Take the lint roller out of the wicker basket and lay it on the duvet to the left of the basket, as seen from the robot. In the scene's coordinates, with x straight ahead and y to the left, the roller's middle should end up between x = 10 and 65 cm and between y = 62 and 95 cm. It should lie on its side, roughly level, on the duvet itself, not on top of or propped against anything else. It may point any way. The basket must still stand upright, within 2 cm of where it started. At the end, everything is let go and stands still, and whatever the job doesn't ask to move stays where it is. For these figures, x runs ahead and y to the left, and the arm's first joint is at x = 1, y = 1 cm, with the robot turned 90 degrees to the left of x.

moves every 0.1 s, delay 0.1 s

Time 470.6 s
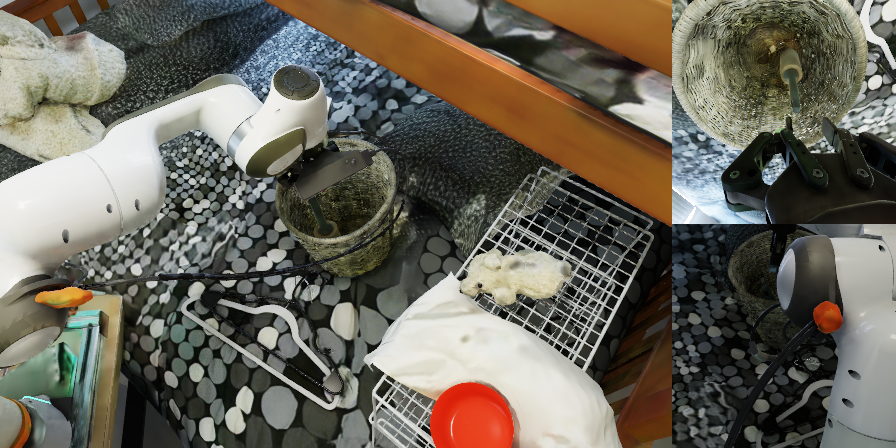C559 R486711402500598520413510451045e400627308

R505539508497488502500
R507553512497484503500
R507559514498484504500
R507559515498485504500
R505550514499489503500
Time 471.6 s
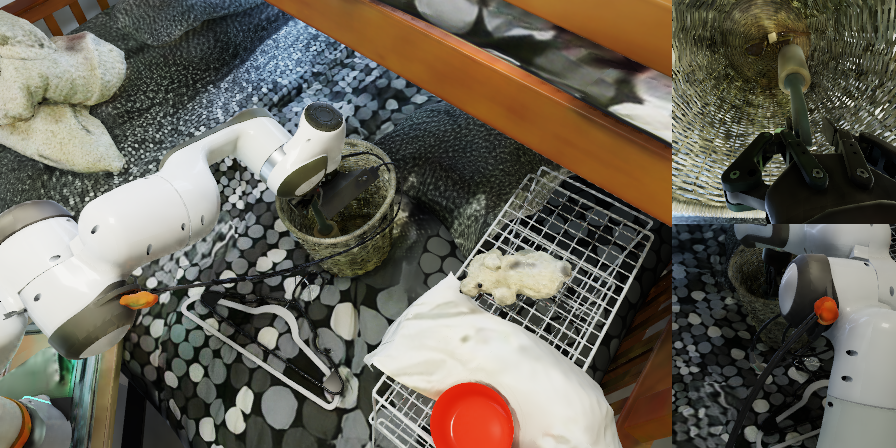C559 R486741407490599513428502431045e411644315

R503500504501500498460
R503499503501500498460
R502499503501500499460
R502500503501500499468
R502500502501500499478
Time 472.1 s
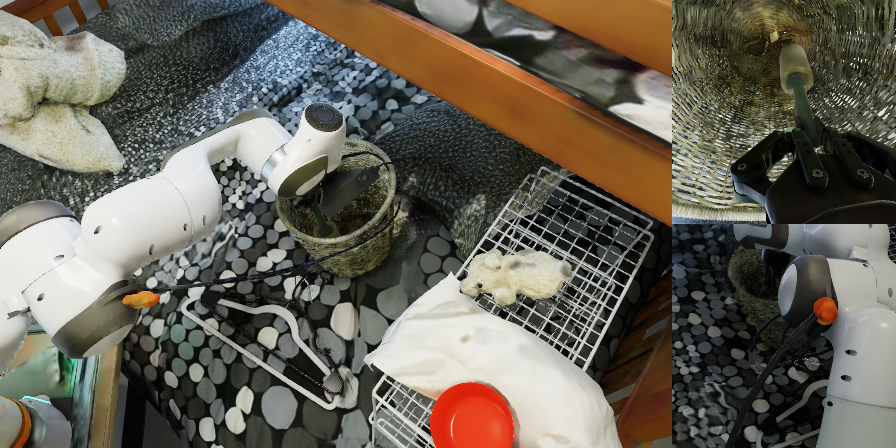C559 R486741407490599513428502431019e411645316

R502500502501500499481
R501500501501500499481
R501500500500500500481
hold
hold
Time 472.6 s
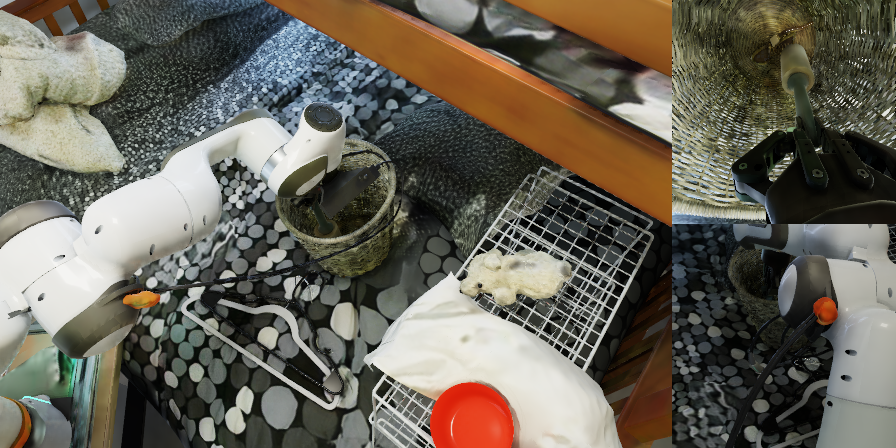C559 R487741408491599514428504431019e411645316

hold
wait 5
R498490498500499499490
R496479497
R493458494499494494490
R488439492498490489490
